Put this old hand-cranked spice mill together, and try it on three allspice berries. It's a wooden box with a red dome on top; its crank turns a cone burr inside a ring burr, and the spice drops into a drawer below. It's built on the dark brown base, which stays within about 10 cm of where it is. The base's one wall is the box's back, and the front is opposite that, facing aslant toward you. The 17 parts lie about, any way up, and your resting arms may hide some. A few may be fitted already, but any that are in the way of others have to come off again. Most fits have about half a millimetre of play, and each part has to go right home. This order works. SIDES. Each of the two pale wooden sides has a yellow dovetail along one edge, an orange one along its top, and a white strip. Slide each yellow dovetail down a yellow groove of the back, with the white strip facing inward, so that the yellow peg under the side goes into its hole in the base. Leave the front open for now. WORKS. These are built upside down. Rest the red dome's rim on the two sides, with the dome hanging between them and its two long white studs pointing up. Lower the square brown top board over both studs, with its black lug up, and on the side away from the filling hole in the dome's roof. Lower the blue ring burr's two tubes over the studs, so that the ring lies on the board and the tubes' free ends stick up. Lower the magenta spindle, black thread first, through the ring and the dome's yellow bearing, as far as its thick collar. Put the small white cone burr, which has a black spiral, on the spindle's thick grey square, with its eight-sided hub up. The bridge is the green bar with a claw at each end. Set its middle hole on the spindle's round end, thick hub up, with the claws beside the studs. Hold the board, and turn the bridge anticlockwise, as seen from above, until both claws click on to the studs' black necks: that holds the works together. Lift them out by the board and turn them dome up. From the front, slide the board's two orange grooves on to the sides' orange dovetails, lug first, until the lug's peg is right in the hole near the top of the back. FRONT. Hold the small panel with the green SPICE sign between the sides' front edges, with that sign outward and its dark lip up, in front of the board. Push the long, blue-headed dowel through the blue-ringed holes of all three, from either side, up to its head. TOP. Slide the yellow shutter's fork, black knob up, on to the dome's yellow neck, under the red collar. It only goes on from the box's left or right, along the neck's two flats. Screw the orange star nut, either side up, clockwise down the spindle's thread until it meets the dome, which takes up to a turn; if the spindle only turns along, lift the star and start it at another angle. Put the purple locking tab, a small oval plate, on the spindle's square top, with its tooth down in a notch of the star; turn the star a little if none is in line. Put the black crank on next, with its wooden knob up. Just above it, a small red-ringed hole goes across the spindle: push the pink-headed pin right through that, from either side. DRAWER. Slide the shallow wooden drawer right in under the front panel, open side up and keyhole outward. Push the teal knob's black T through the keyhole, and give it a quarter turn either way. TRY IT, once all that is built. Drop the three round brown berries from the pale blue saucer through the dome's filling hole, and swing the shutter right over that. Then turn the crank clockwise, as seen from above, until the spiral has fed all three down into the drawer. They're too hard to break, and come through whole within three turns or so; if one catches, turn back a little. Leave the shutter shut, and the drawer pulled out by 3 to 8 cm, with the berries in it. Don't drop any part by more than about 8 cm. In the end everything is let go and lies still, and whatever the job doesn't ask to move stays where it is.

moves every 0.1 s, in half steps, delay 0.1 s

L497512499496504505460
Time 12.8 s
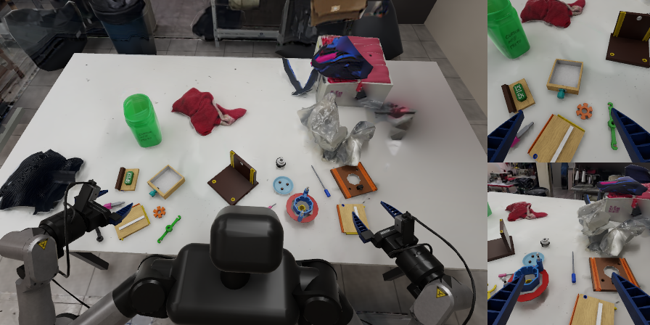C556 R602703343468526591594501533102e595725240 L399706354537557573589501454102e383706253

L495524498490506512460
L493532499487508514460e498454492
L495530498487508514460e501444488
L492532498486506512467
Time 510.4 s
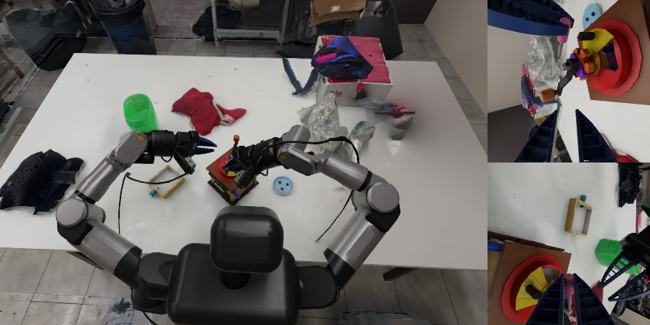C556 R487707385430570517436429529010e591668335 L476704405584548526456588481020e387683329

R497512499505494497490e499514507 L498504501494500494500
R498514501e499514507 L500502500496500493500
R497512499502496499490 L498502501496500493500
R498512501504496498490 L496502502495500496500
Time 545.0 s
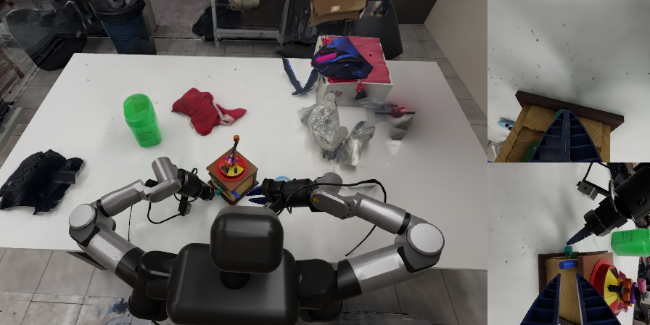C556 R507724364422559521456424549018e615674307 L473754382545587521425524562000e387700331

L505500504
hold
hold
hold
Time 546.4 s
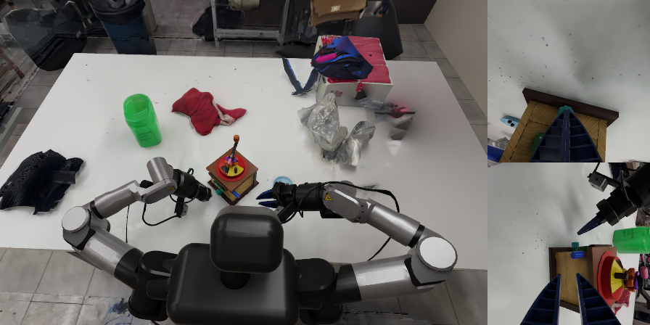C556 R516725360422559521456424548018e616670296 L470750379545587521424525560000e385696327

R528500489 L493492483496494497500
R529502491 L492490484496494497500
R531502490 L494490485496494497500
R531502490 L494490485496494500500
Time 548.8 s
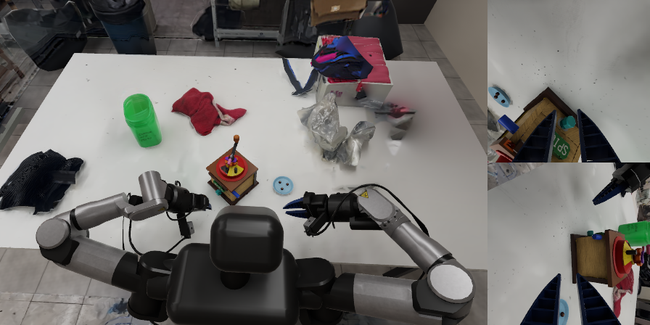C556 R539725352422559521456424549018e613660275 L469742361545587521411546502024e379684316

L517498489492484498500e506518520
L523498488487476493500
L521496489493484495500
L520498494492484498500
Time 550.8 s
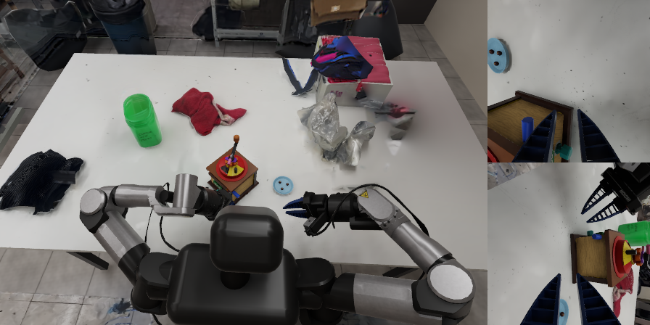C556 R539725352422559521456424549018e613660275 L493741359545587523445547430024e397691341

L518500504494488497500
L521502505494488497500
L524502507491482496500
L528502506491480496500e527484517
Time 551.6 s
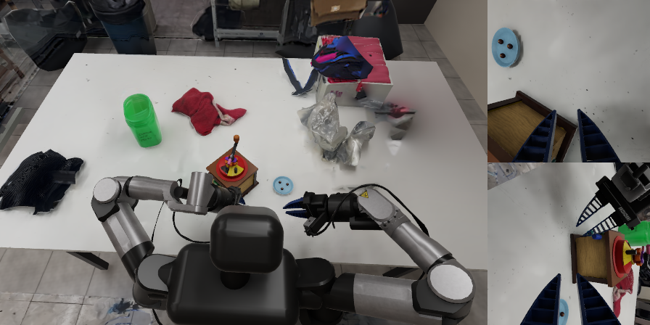C556 R539725352422559521456424549018e613660275 L502741361545586524466541415024e406687347

L523502508492484498500
L523502508492486498500e523484508
L524504510494484497500e523480508
L524504510493484495500
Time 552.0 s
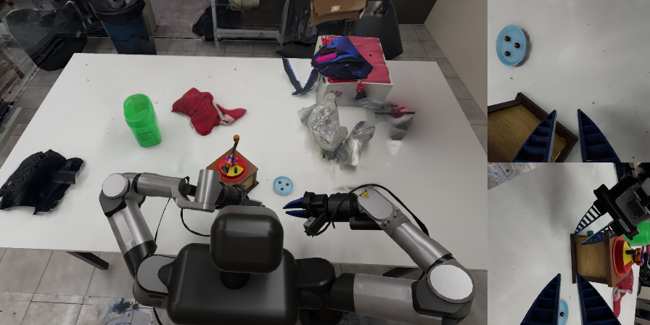C556 R539725352422559521456424549018e613660275 L508742364544586524479536409024e413686351

L525504509491484496500
L524502512491484496500
L524504512494486497500
L524504515494484497500
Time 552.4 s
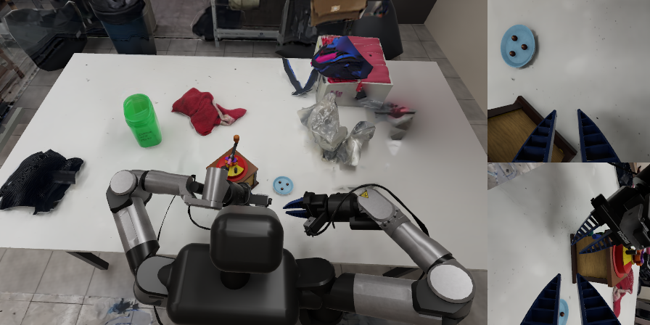C556 R539725352422559521456424549018e613660275 L513742366545586524492531405024e418686353

L524506512492484498500e526488507
L516504509495490498500e517482502
L516504509495490498500
L520504512494486497500
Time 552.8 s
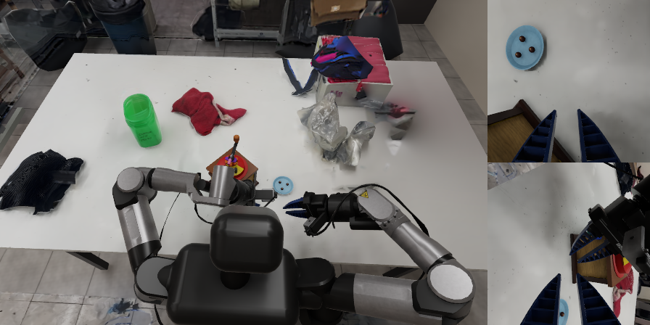C556 R539725352422559521456424549018e613660275 L517743368544586525500527404024e422684354

L524504515494486497500
L522504516494486497500
L518506513494488497500
L519506515494488497500
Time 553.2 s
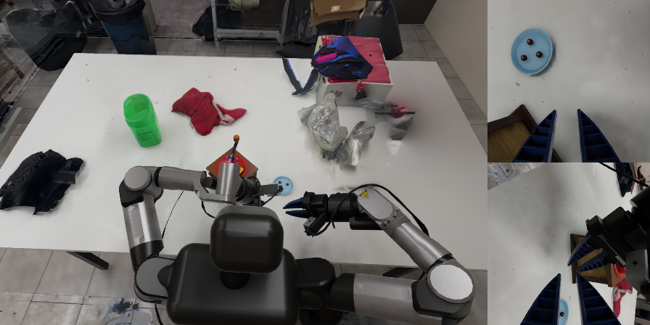C556 R539725352422559521456424549018e613660275 L522744371544586525512522403024e427685355

L520506517492488498500
L522506516492488498500e522496504
L522506516494486497500e522494502
L523506517494486497500
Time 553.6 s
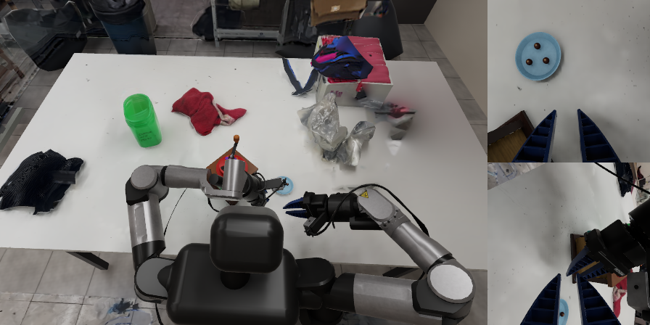C556 R539725352422559521456424549018e613660275 L526745375544586525522517404024e431686356

L515504510496492497500
L513504511496492497500
L517504516494490497500
L521506518494490497500
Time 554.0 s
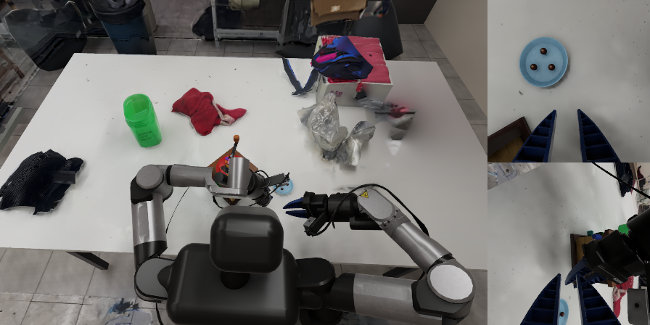C556 R539725352422559521456424549018e613660275 L530745378544586525529513405024e435686357

L520506517494490497500
L519506515495490498500
L516506514495490498500
L511504508496492497500
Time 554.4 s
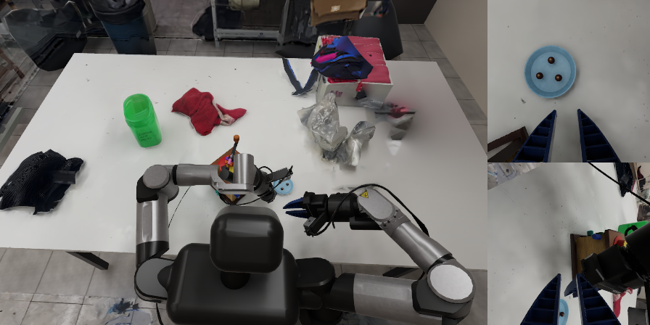C556 R539725352422559521456424549018e613660275 L534746381544586525536509407024e439687357

L508504507496494497500
L512504510496494497500
L510504510497494499500
L509504509497494499500
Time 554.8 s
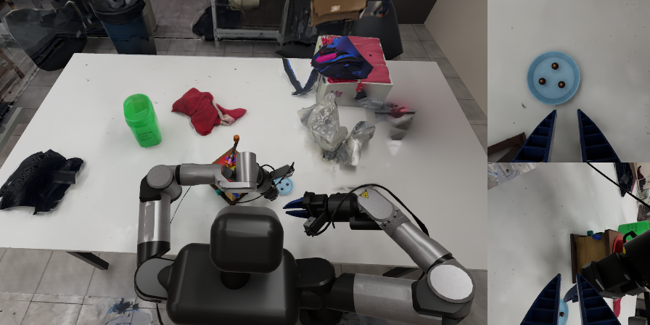C556 R539725352422559521456424549018e613660275 L536747384544586526541506409024e442688357

L509504509
L508504507497496499500
L507502505
L506502506497496499500
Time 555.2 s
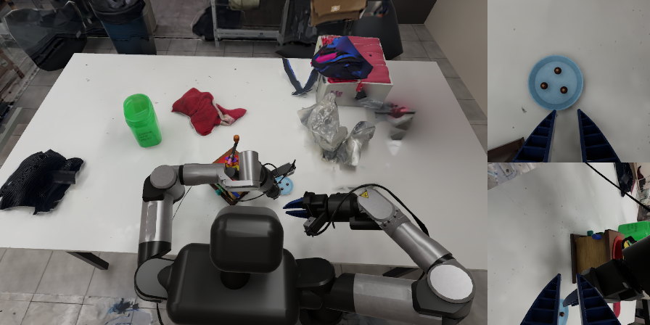C556 R539725352422559521456424549018e613660275 L538748386543586526544505410024e444689358

L506502506
L506502503496496497500
L506502503
L506502503497496499500
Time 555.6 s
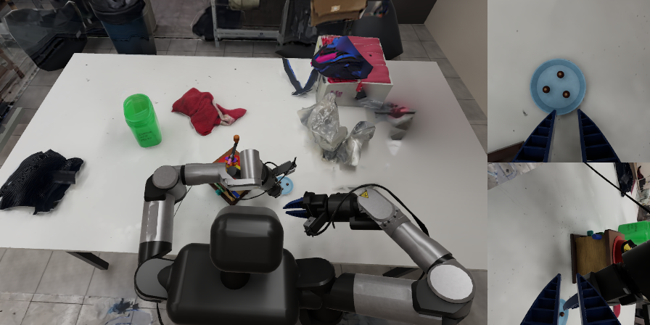C556 R539725352422559521456424549018e613660275 L539748387544586526546503411024e445689358

L506502503
L506502503497498499500
L505504504497496499500
L506504503
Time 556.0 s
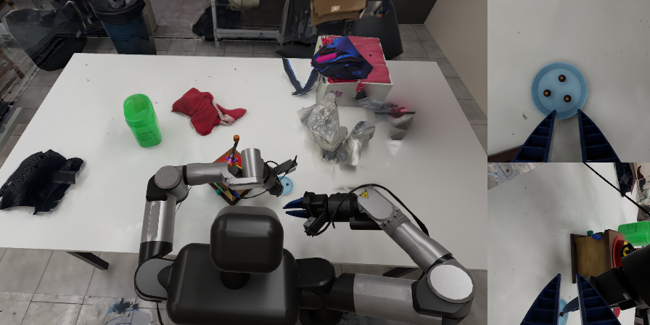C556 R539725352422559521456424549018e613660275 L540748388543586526548502412024e447689357

L506502503497498499500
L504500503
hold
hold
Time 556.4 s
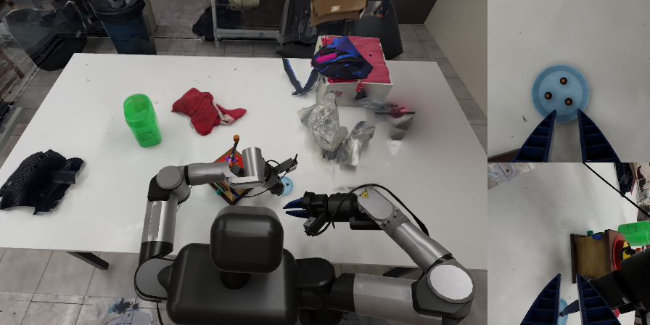C556 R539725352422559521456424549018e613660275 L541749389543587526550501413024e448690357

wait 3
L503508501
L504518503
L502522504
L500522504
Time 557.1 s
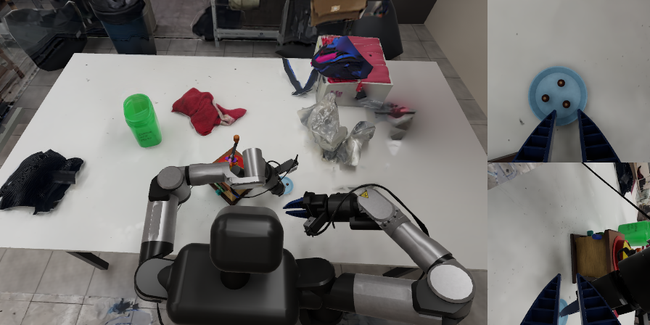C556 R539725352422559521456424549018e613660275 L542750389544586525549500413024e449691357

L502520504
L501518502
L499516503
L500516504
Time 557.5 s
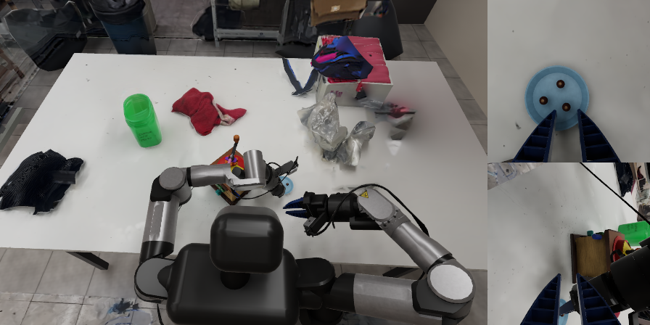C556 R539725352422559521456424549018e613660275 L543753389544586525549500413024e449692357

L499514503
L501512502
L501510502
L501512502
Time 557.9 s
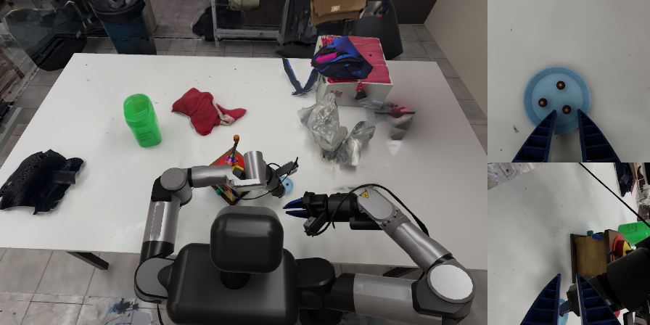C556 R539725352422559521456424549018e613660275 L543755390544586525549500413024e450693357

L500512504
L502512504
L501512502
L501512502
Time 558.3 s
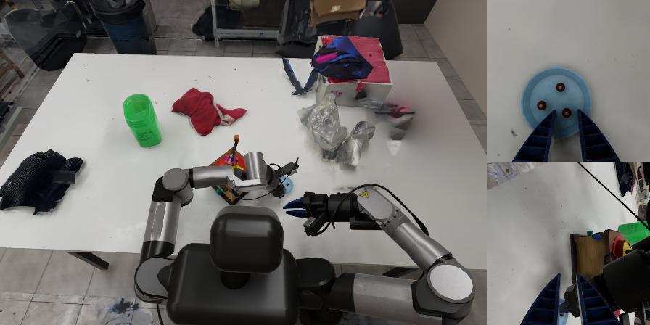C556 R539725352422559521456424549018e613660275 L544757390544586525549500413024e450694357

L499512503
L502512504
L502512504
L501510502
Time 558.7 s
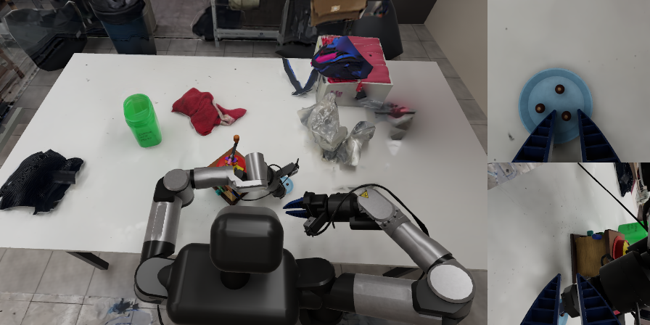C556 R539725352422559521456424549018e613660275 L545758391544586525549500413024e451695357

L498508501
L498504501
L496504502500498500475
L498504501500498500475
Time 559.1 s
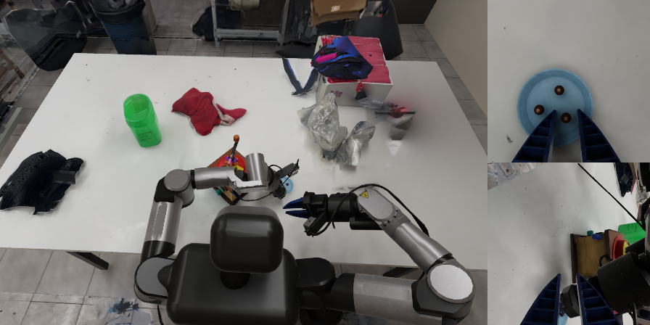C556 R539725352422559521456424549018e613660275 L545759391544586525550500413018e452696357

L498504501500500500488
L498502501500500500490
L497502499500500500490
L497502499500500500490
